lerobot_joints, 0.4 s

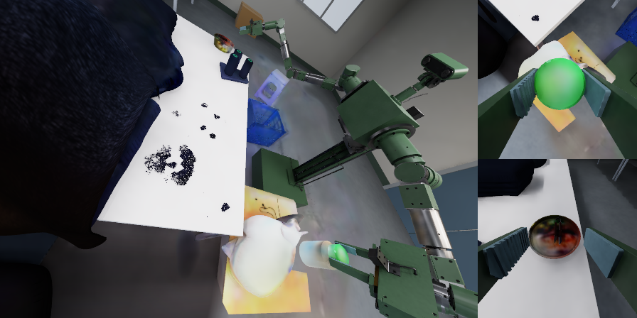R joints 149 -53 -74 -56 35 75 -32, 810 -716 160, 82 -1 -57, -1 -100 0, 69. L joints -89 -12 61 -105 -100 96 30, 499 649 201, 32 -34 -89, -71 -70 1, 51. Torso joints 543. Base. Camera 939 652 495, -35 -55 -76, -90 -4 44
{"right_j1.pos": 148.8, "right_j2.pos": -53.1, "right_j3.pos": -73.8, "right_j4.pos": -56.5, "right_j5.pos": 34.9, "right_j6.pos": 75.2, "right_j7.pos": -32.3, "right_grip.pos": 81, "left_j1.pos": -88.6, "left_j2.pos": -12.1, "left_j3.pos": 61.2, "left_j4.pos": -104.7, "left_j5.pos": -100.3, "left_j6.pos": 96.0, "left_j7.pos": 30.4, "left_grip.pos": 59, "t1.pos": 543.0, "forward.pos": 0.0, "left.pos": 0.0, "turn_left.pos": 0.0}

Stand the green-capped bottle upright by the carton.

{"right_j1.pos": 148.8, "right_j2.pos": -53.1, "right_j3.pos": -73.8, "right_j4.pos": -56.5, "right_j5.pos": 34.9, "right_j6.pos": 75.2, "right_j7.pos": -32.3, "right_grip.pos": 79, "left_j1.pos": -75.3, "left_j2.pos": 18.9, "left_j3.pos": 77.3, "left_j4.pos": -97.9, "left_j5.pos": -125.0, "left_j6.pos": 61.9, "left_j7.pos": 38.6, "left_grip.pos": 11, "t1.pos": 543.0, "forward.pos": 0.0, "left.pos": 0.0, "turn_left.pos": 0.0}
